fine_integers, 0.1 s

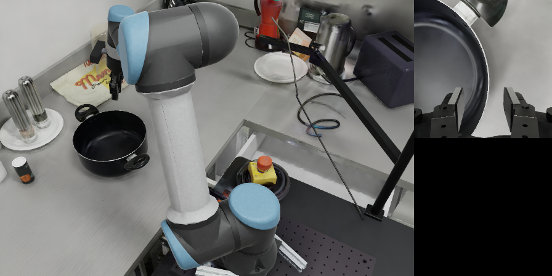R 237 623 195, -11 19 -98, 89 46 -1, 35. Camera -472 -156 981, 61 36 -71, 51 -86 0
23687,62312,19500,-15292,-25155,-1615,3471

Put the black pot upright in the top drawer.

23704,62944,15539,-15566,-25885,-861,3467
